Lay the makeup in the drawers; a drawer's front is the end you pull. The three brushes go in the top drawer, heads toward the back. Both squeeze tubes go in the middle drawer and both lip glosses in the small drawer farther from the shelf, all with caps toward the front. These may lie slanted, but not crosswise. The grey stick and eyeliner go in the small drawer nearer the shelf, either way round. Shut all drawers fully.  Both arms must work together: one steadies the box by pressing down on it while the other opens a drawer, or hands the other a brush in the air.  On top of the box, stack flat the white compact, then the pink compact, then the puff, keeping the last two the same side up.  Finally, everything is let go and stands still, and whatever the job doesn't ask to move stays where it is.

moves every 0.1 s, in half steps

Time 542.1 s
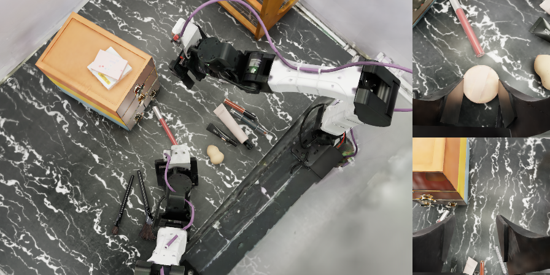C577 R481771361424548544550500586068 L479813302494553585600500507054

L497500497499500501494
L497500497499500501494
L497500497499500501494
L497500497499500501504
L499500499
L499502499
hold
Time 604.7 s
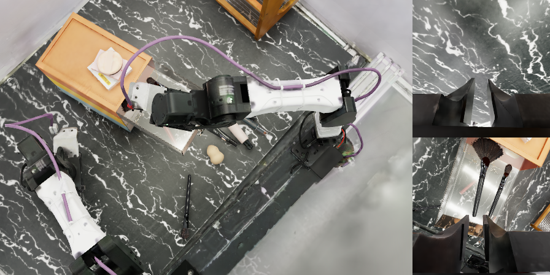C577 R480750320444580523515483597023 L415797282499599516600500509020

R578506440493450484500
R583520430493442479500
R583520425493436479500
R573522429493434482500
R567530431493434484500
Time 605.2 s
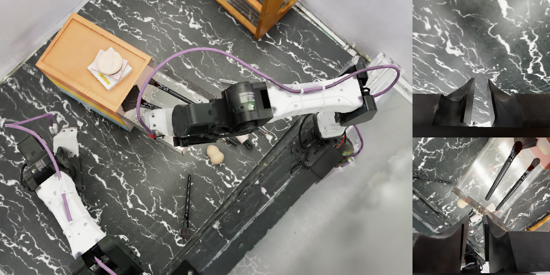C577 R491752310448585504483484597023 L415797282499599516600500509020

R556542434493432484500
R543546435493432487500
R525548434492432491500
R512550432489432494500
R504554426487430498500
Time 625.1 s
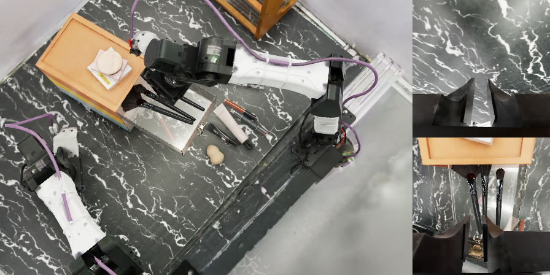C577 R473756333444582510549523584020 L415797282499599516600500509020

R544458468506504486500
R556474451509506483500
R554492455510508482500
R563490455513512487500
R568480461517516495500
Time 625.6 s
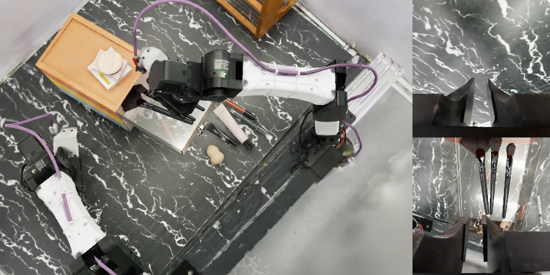C577 R480752323450586513549515586020 L415797282499599516600500509020

R575476454521518499500
R561484468517516497500
R558508477520516497500
R558532482523518497500
R568546475527516499500
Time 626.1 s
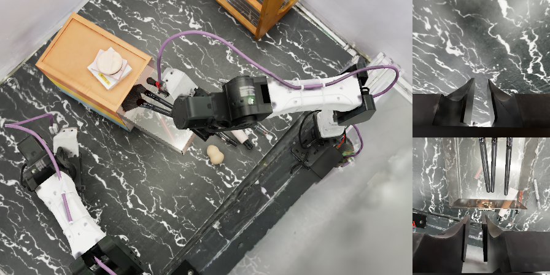C577 R493752313452585523550505586020 L415797282499599516600500509020

R546524478520512506500
R526526495518512516500
R515544510518514521500
R520568509520510520500
R504572510517504526500
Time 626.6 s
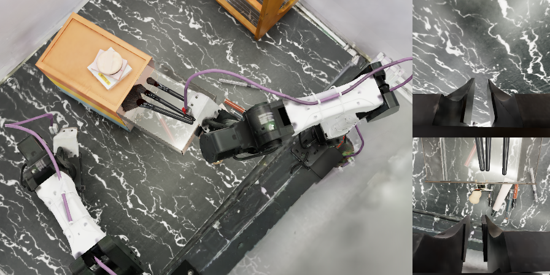C577 R505763309451581531549497587020 L415797282499599516600500509020

R479566521512504533500
R464546526511506531500
R442520532508504526500
R422496537507504521500
R406490550510504518500
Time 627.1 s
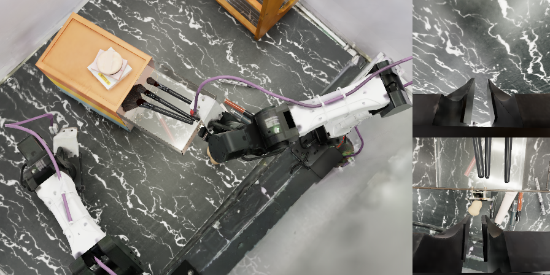C577 R501770313441574533550501587020 L415797282499599516600500509020

R402500557513504516500
R413502543513500513500
R408494540511498517500
R403486541511498520500
R406486541508500520500
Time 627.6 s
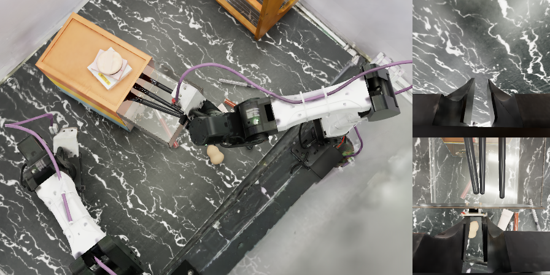C577 R489772322438568538551498586020 L415797282499599516600500509020

R396486545508500520500
R393480545508498523500
R398478541508498523500
R396478543507498524500
R399476540507498524500
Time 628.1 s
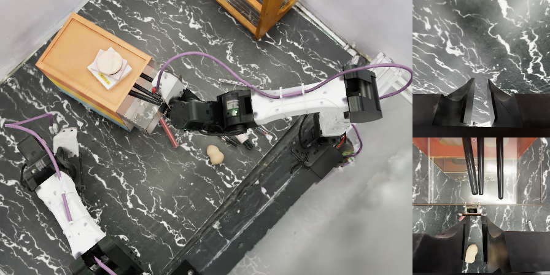C577 R476773329434562541551497586020 L415797282499599516600500509020

R402476540507498524500
R419476532505498520500
R428476526504498518500
R436476523503498514500
R439478523501500513500
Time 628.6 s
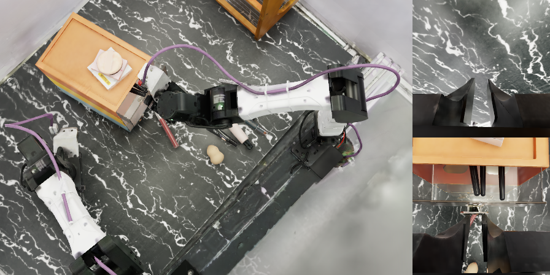C577 R466772334430558542550498586020 L415797282499599516600500509020

R443480522500500511500
R449482519501500510500
R455486516500500508500
R456486518500500508500
R457488519500500508500
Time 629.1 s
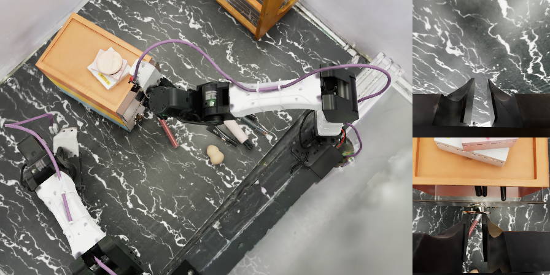C577 R462772336429557542550498586020 L415797282499599516600500509020

R457490519500500508500
R463490517501500507500
R469490514501500507500
R472490511501500507500
R473490510501500507500
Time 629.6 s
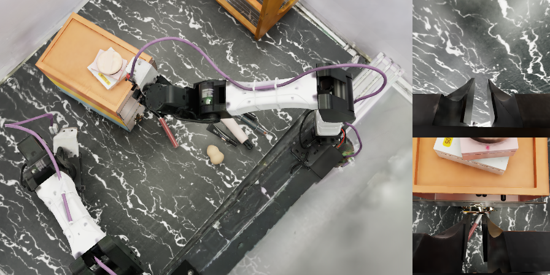C577 R460772337429557542550498587020 L415797282499599516600500509020

R474490511499500507500
R474490511499502507500
R477490508499502507500
R484492504
R492494500
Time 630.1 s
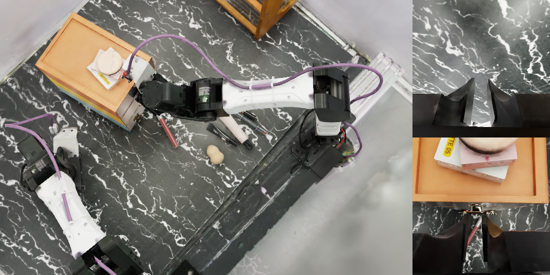C577 R458771338429556542550499586020 L415797282499599516600500509020

R493494501
R513494487 L527498502500500500523
R534494475 L557496501501502501523
R554504481501500507500 L583494500501502501518
R574514490503502509500 L599484504504502504500
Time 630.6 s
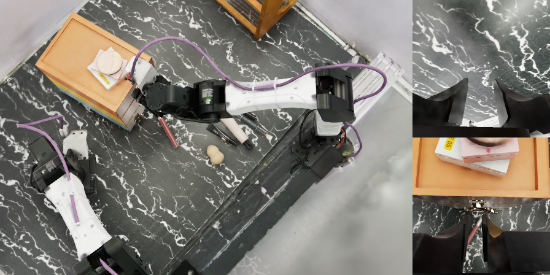C577 R461772337427555542550500587020 L423798281501599514600498508042

R586520500506504509500 L596478512507500507500
R564510502504504507500 L561484511507496507500
R555520522507504510500 L557492506504494507500
R552532539508504511500 L561496505504494507500
R566552559510504510500 L579498504504496507500
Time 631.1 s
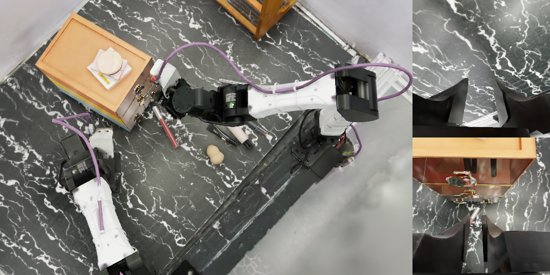C577 R471777339424549543550501586020 L438795282499599516600500506042

R556540554508504509500 L568494506506496506500
R543528553508500514500 L562490515506494506500
R536524548508496517500 L559494523506492506500
R545538554510494516500 L573498526503494506500
R539532546507496510500 L563498522503496506500
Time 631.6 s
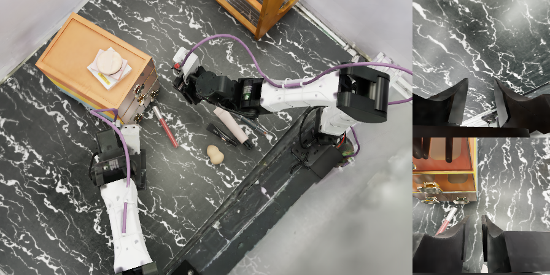C577 R479785352423543548554501584020 L453794285499598518600501503042

R535528547508494511500 L555498533501494504500
R529526547508492514500 L548496546501490504500
R536540554510492513500 L553496563501490504500
R533538543507494507500 L543498558501494504500
R525536534507492507500 L543504558497492503500
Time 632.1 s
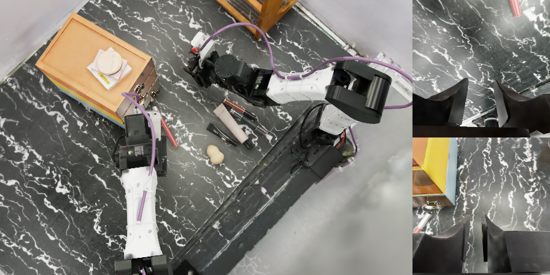C577 R485790366421534552555501583020 L463793294498598519600501503042

R520536526506490506500 L539506557496490504500
R525542531506490506500 L547504574496492504500
R525540523504492501500 L539506554496494504500
R518530504501492499500 L535510553494492503500
R510516485501492499500 L529512555494490503500
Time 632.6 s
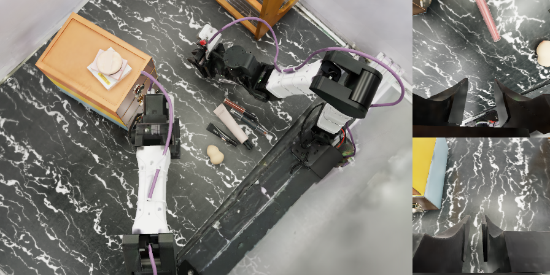C577 R487793373419528552554501584020 L471794305498598518600501505042

R507514479500492497500 L532514572494490503500
R512520480497494494500 L529516558494494503500
R514526480496494493500 L518528541493494501500
R514524480496496493500 L504532527493492501500
R510518485497496494500 L498534530496492501500
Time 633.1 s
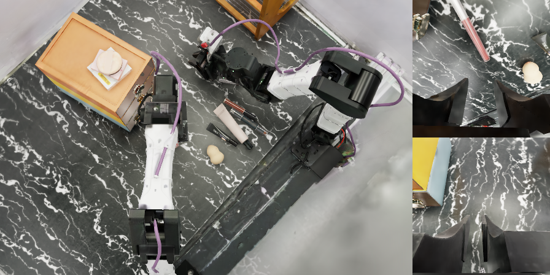C577 R488795371418529550552501585020 L475797315499599517600500507042

R503506492 L497536531496492501500
L497530525497494500500
L496526521
L497524514
L498526513
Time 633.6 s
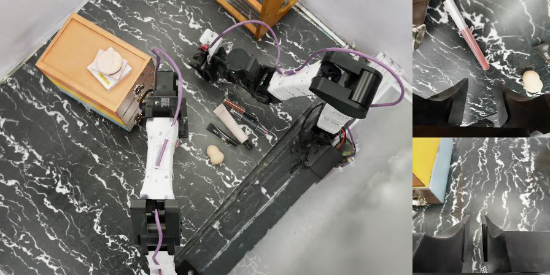C577 R488795370418530549551501586020 L475800318499599515600500508042

L498530513
L498536510
L499540504
L499538501
L497532500
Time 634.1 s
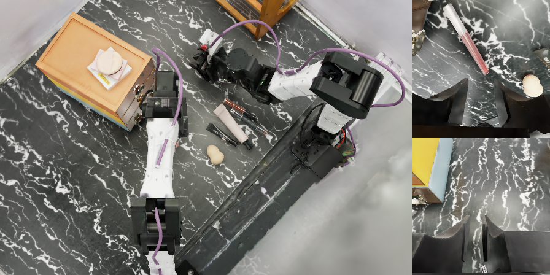C577 R488796370418530549551501586020 L475802319499599517600500508042

L497526503
L499524501
L497524500
L497524500
L497522500
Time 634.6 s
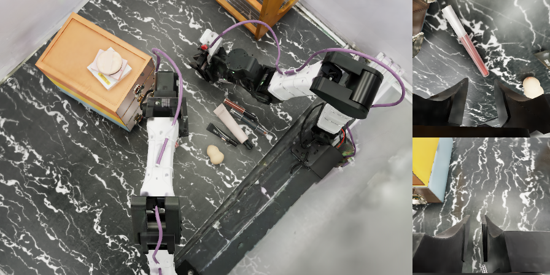C577 R488796370418531549551501586020 L475804319499599516600500509042

L499516499
L500506500
hold
L499496501
L497496500
L497496500
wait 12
L500504500
L499508499
L499512499
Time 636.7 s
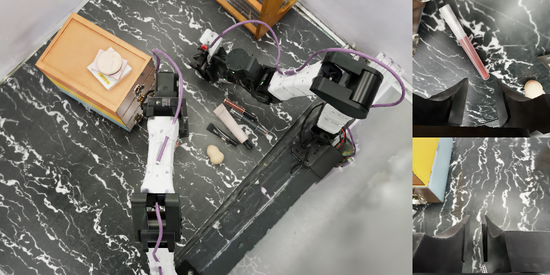C577 R488796370418531549551501586020 L475806319498599515599500510042

L499516499
L499516501
L499514501
L499516504
L499516504
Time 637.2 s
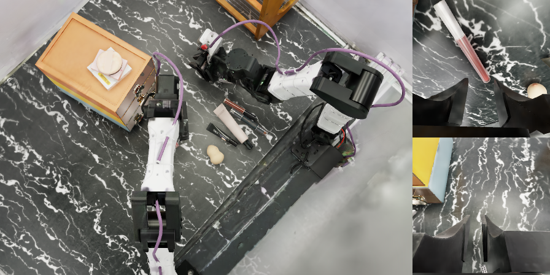C577 R488796370418530549551501586020 L475809318498599514599500510042

L500514506
L499518504
L499520504
L499520504
L499520504
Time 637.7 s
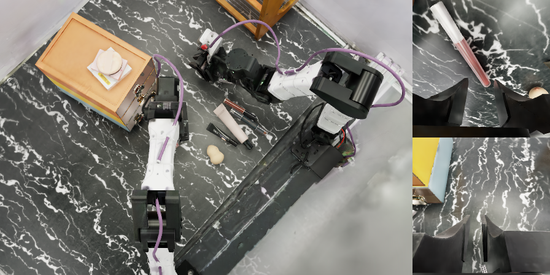C577 R488796370418530549551501586020 L475811318498599515599500510042

L499522504
L499524504
L500526503
L499528504
L499530501
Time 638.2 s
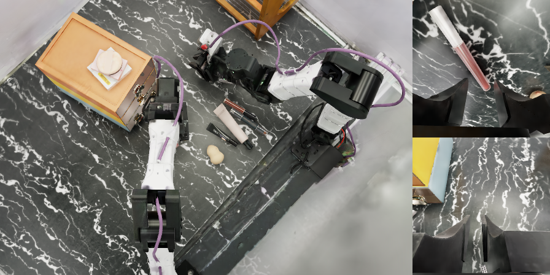C577 R488796370418530549551501586020 L475813319498599516599500510042

L499528499
L499524499
L499522499
L500520500
L499520499
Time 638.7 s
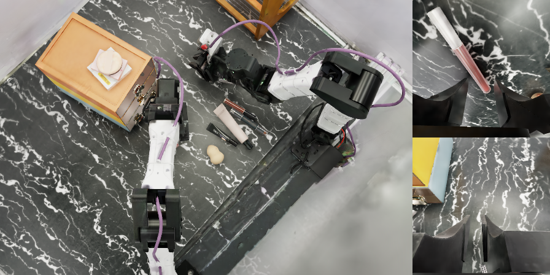C577 R488795370418530549551501586020 L475814319498599517599500510042

L499518499
L499514499
L500500500500500500500
hold
L500498500
L500496500
L500494500
L500492500
L500490500
L500488500
L500486500
L501484499
L501482499
L500484500
L500484500500500500463
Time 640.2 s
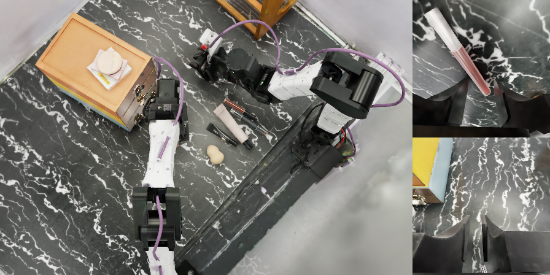C577 R488795370418530549551501586020 L475815319499599516599500510038

L501484499500500500463
L500484500500500500473
L501484501500500500492
L501484504503500500492
L501484507503500500492
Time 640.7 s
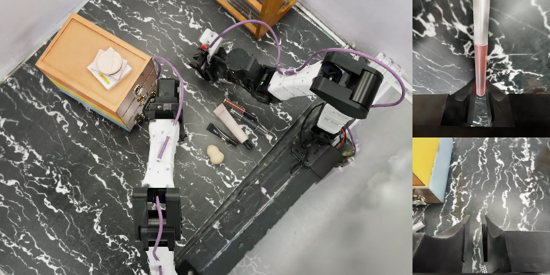C577 R488795370418530549551501586020 L475814318498599515599500510014

L500490506
L500490506
L501494504
L501496501
hold
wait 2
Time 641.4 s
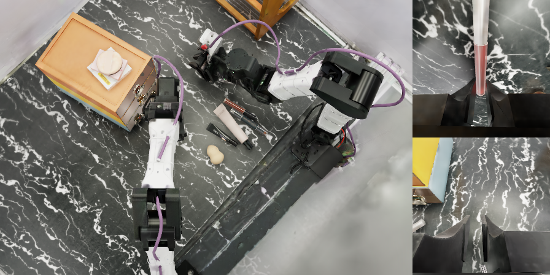C577 R488795370418530549551501586020 L475814319498599515599500510014

R500500500500500500540 L500474500
R500500500500500500540 L500450500
R500500500500500500533 L500426500
R500500500500500500506 L500410500
L497406483501510501490
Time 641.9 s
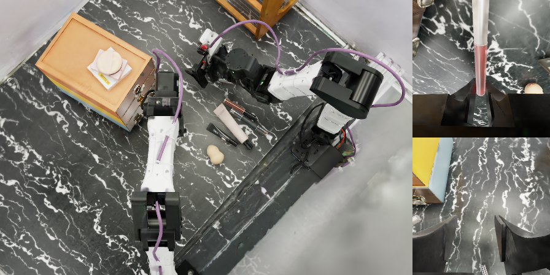C577 R488795370418530549551501586062 L475805320498599516600500510014

L496406470500520503490
L493424453497536503490
L491440448497548503490
L489460446497558503490
L491476442494562503490
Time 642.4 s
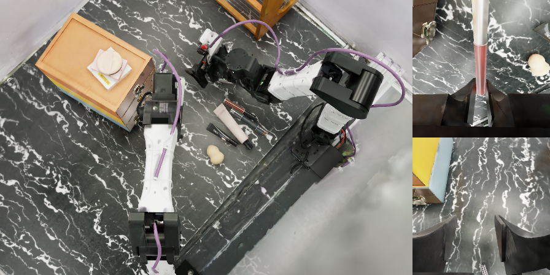C577 R488795370418530549551501586062 L473792314498598518599504489014

L491490439492564500490
L494496442492564500490
L494496442493564499490
L495494443493564499490
L496494445494566497490
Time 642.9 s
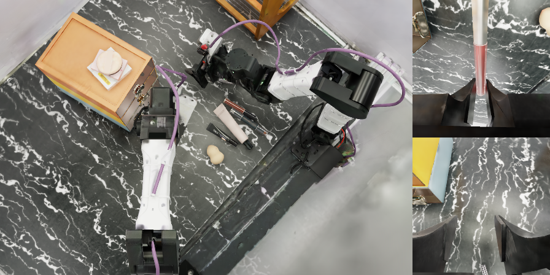C577 R488795370418530549551501586062 L471789305501599514589506455014

L496494448494566497490
L496498445493566496490
L498500443493566496490
L499500442493566496490
L501502443492566497490
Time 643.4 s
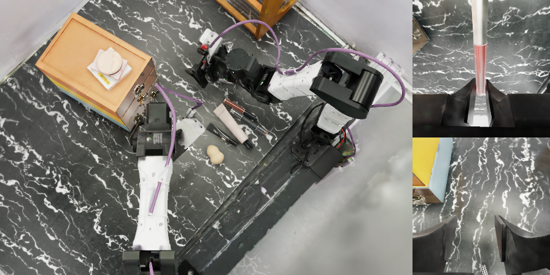C577 R488795370418530549551501586062 L468787296504599512568506427014

R489504474 L501502443492564497490
R477508450 L501504443492564497490
R464514426 L502506445490560496490
R460518422 L503506449492554494490
R464522432499510499500 L506508455492550494490
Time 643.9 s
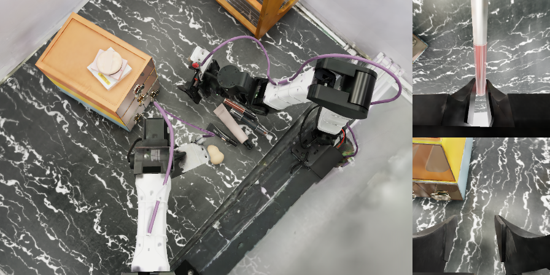C577 R482797357415530543545500589062 L466785289504600509540507408014

R467522437499514499500 L506510455492546494490
R467518437499516501500 L506510455492546494490
R467520437499516501500 L506510455490544493490
R468522439499516501500 L508510453489544494490
R468524439500516500500 L508512453489544494490
